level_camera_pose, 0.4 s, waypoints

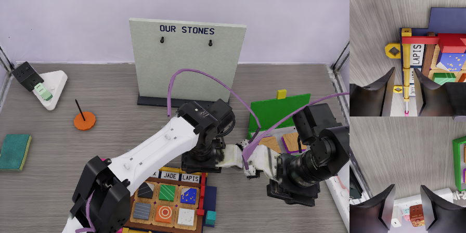R 252 677 241, -29 96 6, 13 -2 99, 39. L 52 809 359, 17 99 -1, -13 2 -99, 26. Camera 861, 0 84 54, 100 -1 0
R563669310471596506513498599039 L513702340517599499487502401026

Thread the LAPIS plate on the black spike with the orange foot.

R563669310471596506513498599040 L514705340517598498487500401026
